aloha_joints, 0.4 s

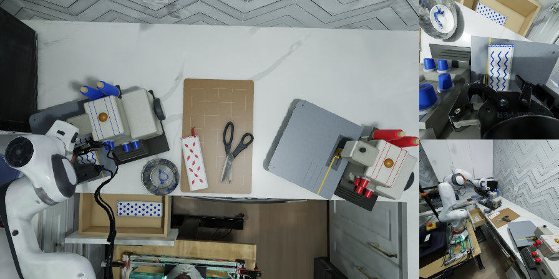R joints 77 14 -45 -105 9 114 3, 495 354 112, -1 -2 -100, -43 90 -1, 84. Camera 536 -60 1147, 3 0 -100, 7 -100 0
[1.345, 0.252, -0.783, -1.826, 0.166, 1.998, 0.054, 0.95]

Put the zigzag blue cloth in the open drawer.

[1.341, 0.263, -0.779, -1.861, 0.192, 2.062, 0.037, 0.95]
